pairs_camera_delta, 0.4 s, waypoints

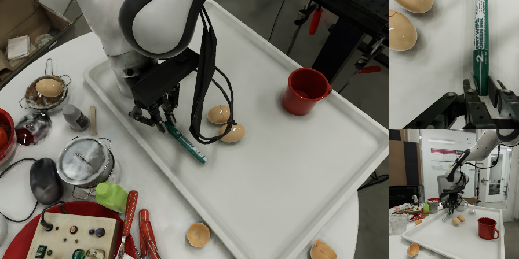R -63 -10 641, 28 69 67, -69 63 -36, 20. Camera 596, 0 -45 -89

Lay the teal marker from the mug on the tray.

position x=+6 y=+1 z=+7 rotation rx=+1.4 ry=+2.0 rz=-0.6 grip=+16
